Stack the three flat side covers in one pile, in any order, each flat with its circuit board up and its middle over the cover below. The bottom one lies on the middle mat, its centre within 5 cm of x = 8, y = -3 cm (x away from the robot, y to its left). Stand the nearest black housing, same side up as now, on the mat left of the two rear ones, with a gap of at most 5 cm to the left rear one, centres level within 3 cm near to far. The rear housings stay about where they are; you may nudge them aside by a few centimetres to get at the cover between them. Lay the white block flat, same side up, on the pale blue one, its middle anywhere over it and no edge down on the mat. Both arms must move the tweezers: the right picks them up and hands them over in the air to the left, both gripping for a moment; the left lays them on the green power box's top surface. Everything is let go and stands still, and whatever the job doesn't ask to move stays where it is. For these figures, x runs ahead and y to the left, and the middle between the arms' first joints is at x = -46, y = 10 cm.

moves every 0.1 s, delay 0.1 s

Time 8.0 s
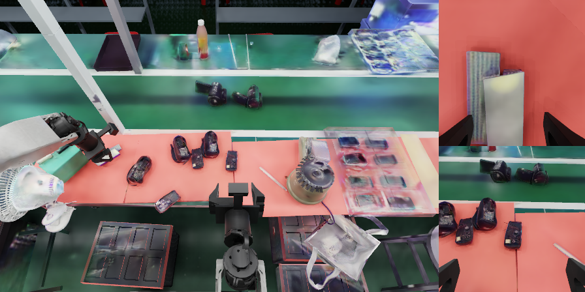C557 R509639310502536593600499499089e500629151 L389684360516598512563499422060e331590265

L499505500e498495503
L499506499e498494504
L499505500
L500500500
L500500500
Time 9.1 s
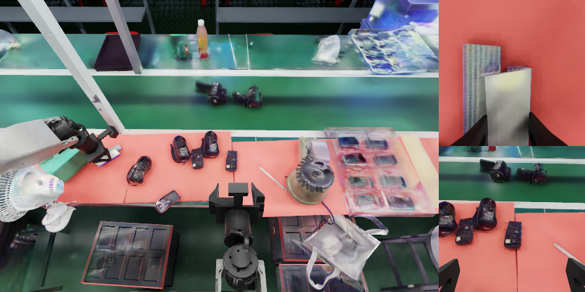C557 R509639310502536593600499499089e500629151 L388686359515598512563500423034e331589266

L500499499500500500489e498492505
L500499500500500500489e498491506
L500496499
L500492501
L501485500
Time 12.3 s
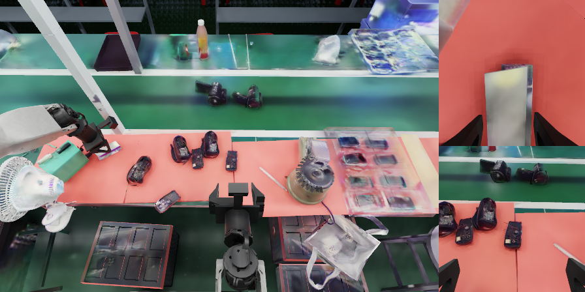C557 R509639310502536593600499499089e500629151 L387682368517598511557500418045e334581274

L502491498500500500506
L503484499
L498479499
L497484501
L497491503
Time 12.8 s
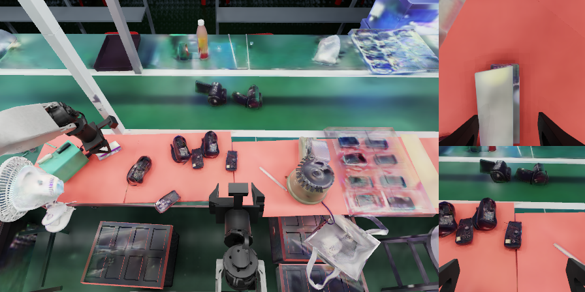C557 R509639310502536593600499499089e500629151 L388677367517598511556500417050e332580273

hold
L501501498
L502501498
L502502498
L501501499
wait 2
L505490496
L509480493
L519481486501497499505
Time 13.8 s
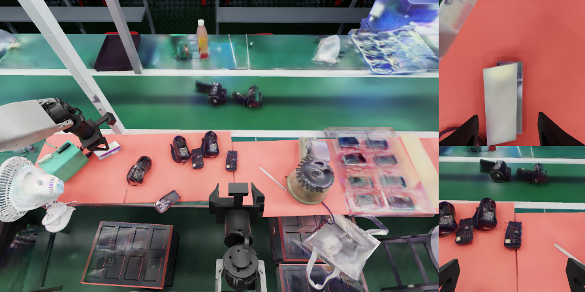C557 R509639310502536593600499499089e500629151 L391672364516598511557500418051e330579272

L522485485503493498505
L525494479503492497507
L526506470500492498505e493506489
L526512466499493498506e494500494
L527502474501493498500
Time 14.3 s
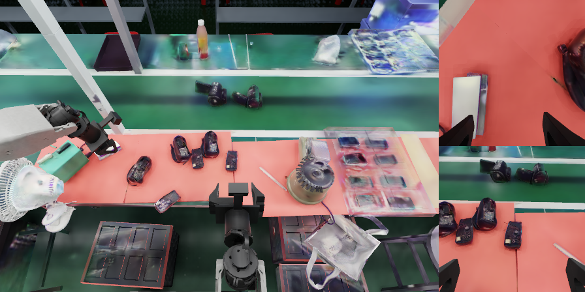C557 R509639310502536593600499499089e500629151 L402672353518597515568499426060e327581268

L526492485505492498507
L526495483504492497505
L524503478502493497507e500509493
L522511473500493498505e500506495
L518504482501493498507
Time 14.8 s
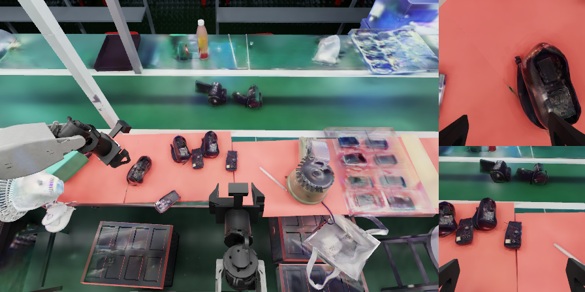C557 R509639310502536593600499499089e500629151 L414670344517596524579501438071e326585264

L517495493504492497505
L514497493504492497507
L513501489503492497505e499497502
L511505487501492498500e499493505
L509500493502493498500
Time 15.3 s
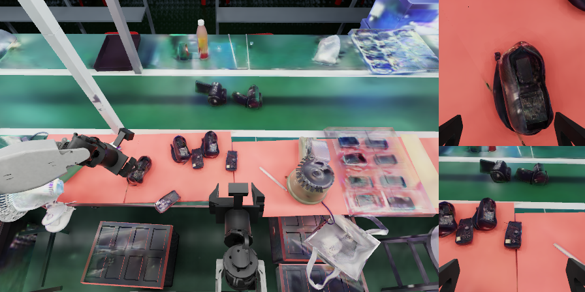C557 R509639310502536593600499499089e500629151 L419671338517594529587500450078e326587262

L507490506506492498500
L507495501504491497500
L508501494502492497500e501502499
L508506489501492498500e502503499
L509501494503492498500
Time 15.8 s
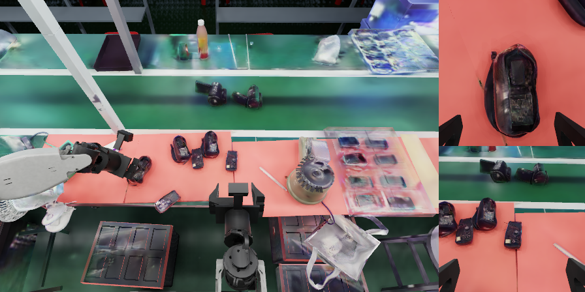C557 R509639310502536593600499499089e500629151 L421670338514592537593501463078e326588262

L510496499504492497500
L507498498502496498500
L504499498
L502501498
L501501499
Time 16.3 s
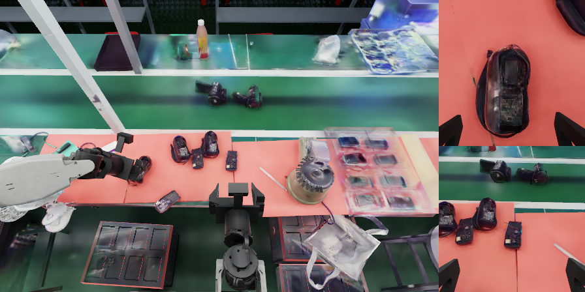C557 R509639310502536593600499499089e500629151 L423668339514590542595500469078e328590262

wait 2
L503509506500499500500
L505518513501498500500
L506525513
L505525507
L502520503
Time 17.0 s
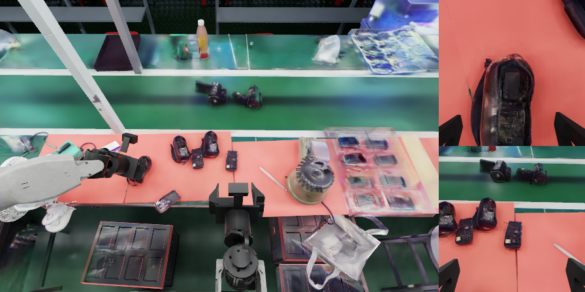C557 R509639310502536593600499499089e500629151 L425676343513590543596500471078e331592263

L501514502
L500509502
L501507501
L501505500500499499460
L501503500500499499460
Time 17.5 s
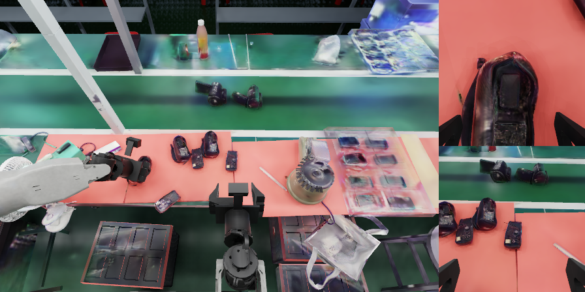C557 R509639310502536593600499499089e500629151 L424681343513590543596500471060e334594263

L501501500500500500474
L501500500500500500484
L501496500500500500484
L501492500500500500484
L500485500
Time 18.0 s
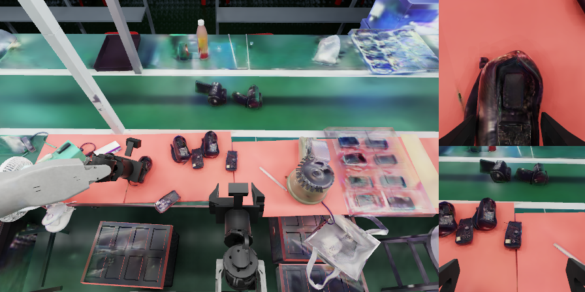C557 R509639310502536593600499499089e500629151 L425680342513590542596500471055e333594263

L500478501
L499484502
L495492505
L494496505
L495497503
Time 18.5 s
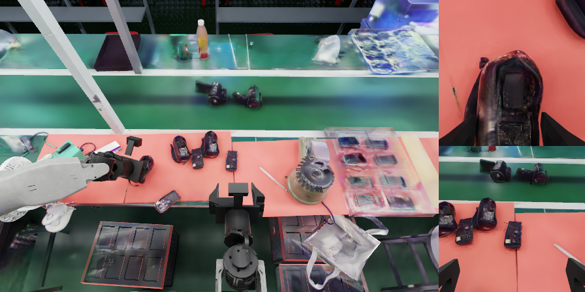C557 R509639310502536593600499499089e500629151 L427676341514590542596498471055e333594263

L495498503
L495498504
L497498503
L498498502
hold
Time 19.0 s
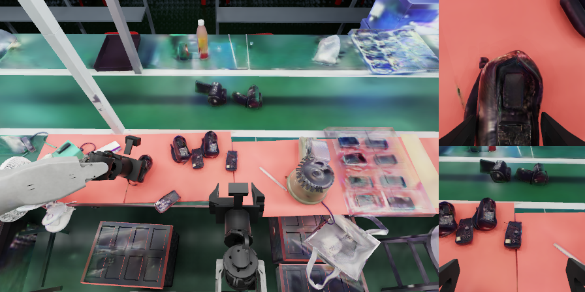C557 R509639310502536593600499499089e500629151 L426676342514590542596499471055e333593263

hold
hold
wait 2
L504497510500499500490
L508495520500498500490
L511495530500496500490
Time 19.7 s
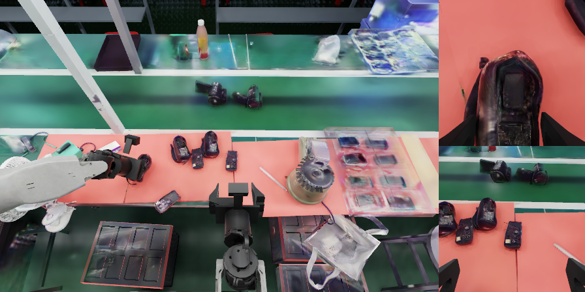C557 R509639310502536593600499499089e500629151 L424676346511590542596500474055e335594264

L520495531501497499490
L523498529500497499490
L521501527500497499490
L518503527500496499490
L516504527500496499490
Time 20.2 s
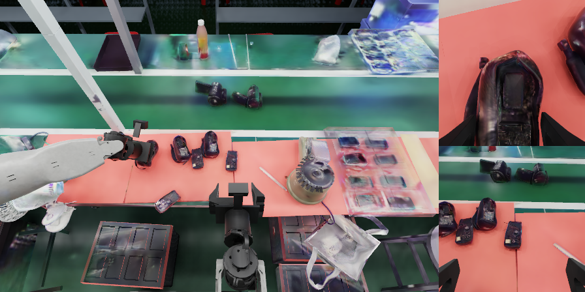C557 R509639310502536593600499499089e500629151 L431675360509590543598500480055e345595271

L514507520500497499490
L513509513500498499490
L509510505
L507510501
L503510499
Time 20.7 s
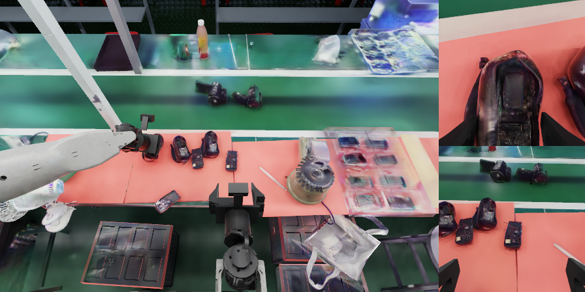C557 R509639310502536593600499499089e500629151 L434679367508590543599499484055e354596275

L503509498
L504507498500500500514
L505504498500500500509
L505502498500500500511
L504500498
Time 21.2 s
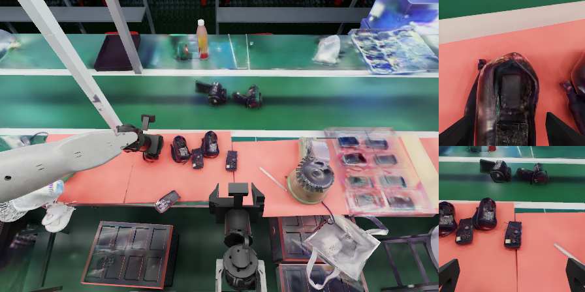C557 R509639310502536593600499499089e500629151 L434680368507590543599500484065e354596275

L504496497500500499507
L503492498500500499505
L503485498
L500481498
L498487499
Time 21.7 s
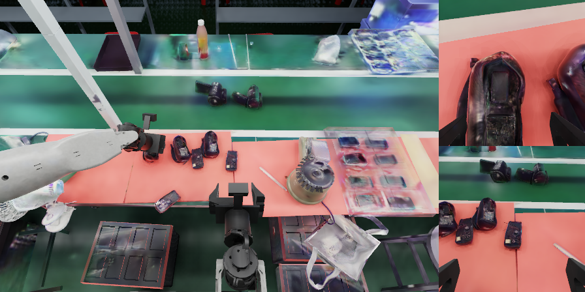C557 R509639310502536593600499499089e500629151 L436675366508590543599499484071e354596275

L499495500
L500501498
L500503497
L500503498
hold
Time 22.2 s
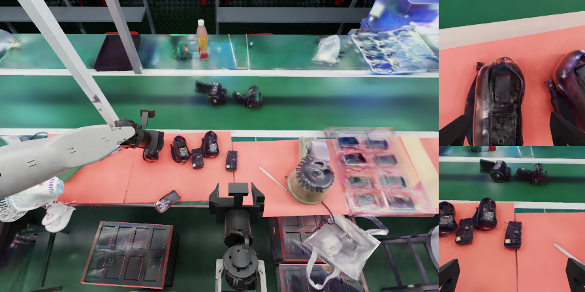C557 R509639310502536593600499499089e501629152 L436673367508589544599499484071e352594275

hold
R493504500495494498500 L499488499
R486509501490489496500 L498475499
R483509502488486495500 L493468498501504500500
R484505505489486495500 L488464501503507499500
R484504505489486494495 L480466498503508499490
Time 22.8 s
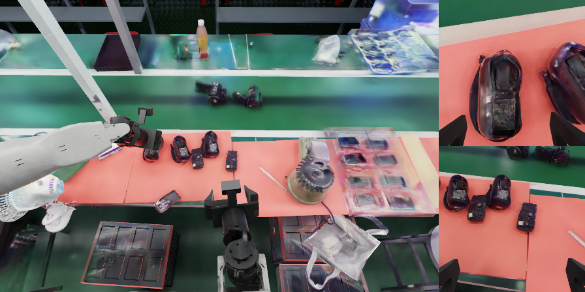C557 R503645309489553584599496516089e511629156 L435664365511590543598498479071e346591274

R485505505489486494495 L474471495503508500490
R484506504489485495495 L471476493503508500488
R486507505489486494500 L472479491503508499495
R486508505488486494500 L474483491503509499491e467476489
R486507505488486494500 L475487492503509500494e470476490
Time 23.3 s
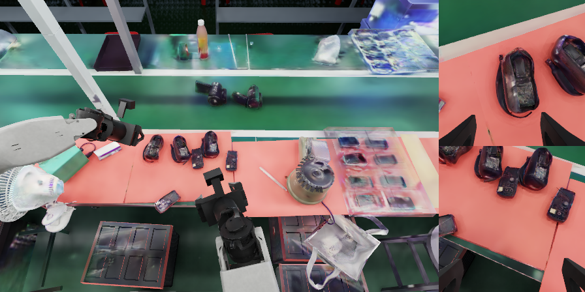C557 R494649309475571566591495541083e531629169 L424653360520587544593497464052e331583270

R488507505488486494500 L478486496504508500491
R489512503485484492500e639427599 L482485498504508499494
R486519499480480490494e637413618 L486489497503509499491
R489523499477478488494e631401635 L487493496502509500494
R494526499478474486495e617398634 L489494497503509500492
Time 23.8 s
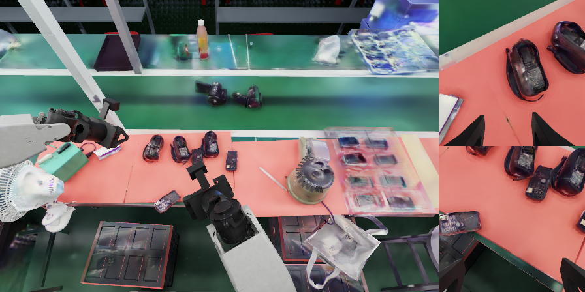C557 R483649311464574557584499554077e552623186 L416649358529585544586498449037e321575266

R499531499480471484500e603398630 L491493498503509499495e488485496
R504535498482468483500e591398625 L492493499503509499500e489486497
R507538498484465483500e579400619 L492491502504508499500
R508540499486462483500e568402615 L494491503504508499500
R509541500488459483500e558406611 L494492501503509499500
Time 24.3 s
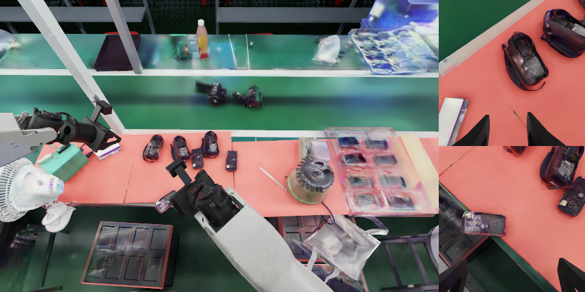C557 R472651312457579544571500571075e566613206 L413647356537583542577499436032e316570263

R510543501490457483494e548411607 L494495499503509499500
R510544502491454484494e539416604 L493494500504508499500
R510545503493452484495e530421601 L495495502502505499500e496502493
R510545505495449484500e521427598 L497496502e499506495
R509545506496447484500e512433595
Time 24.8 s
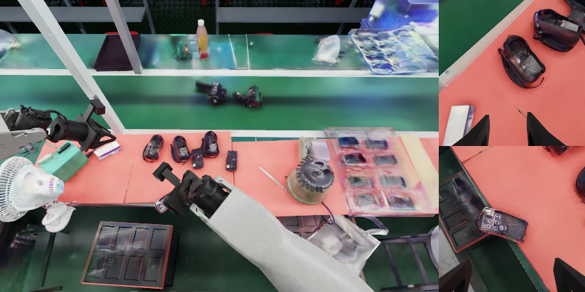C557 R465657311450582530552500586068e572605222 L411642357544579542569501428032e313567262

R507544506497445485500e504439593 L500506496
R506544507497444485500e496446590 L501505496
R505543507498443485500e489452587 L501502499
R505540508499442486500e483457583
R504537508500442486500e477462579
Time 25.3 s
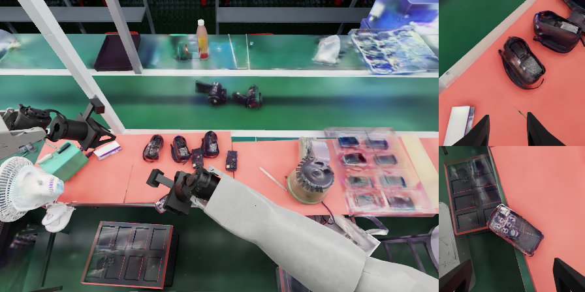C557 R461664311447584513522499597068e572597237 L411644356543580541569500427032e313568261

R503531508500443487500e473467574
R503526508501445488500e470472568
R505521510501448489500e469476561
R505516511502453490500e469480553
R502510512502459492500e470486544
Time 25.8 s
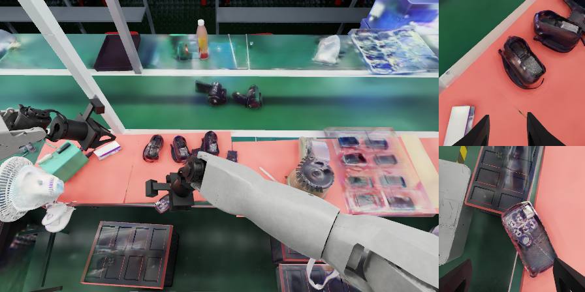C557 R459673310455588484468500595068e565591254 L411644356543580541569500427032e313568261

R497504512502467495500e472491534
R490499511502477499500
R489500504501481500500
R497504500500489498500
R498502502500497499500
